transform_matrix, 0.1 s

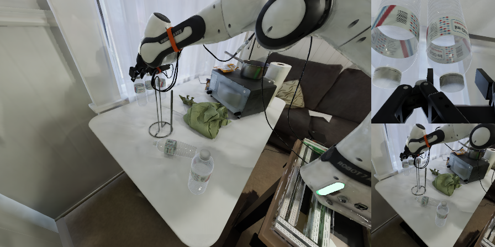R 902 187 179, 55 17 -82, -29 96 0, 58. Camera 199 505 457, 53 -57 -63, -70 -72 6
matrix: -0.787 -0.285 0.547 0.902 -0.231 0.959 0.166 0.187 -0.572 0.004 -0.820 0.179; gripper: 0.058

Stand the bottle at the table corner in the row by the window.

matrix: -0.785 -0.286 0.550 0.903 -0.234 0.958 0.165 0.188 -0.574 0.001 -0.819 0.178
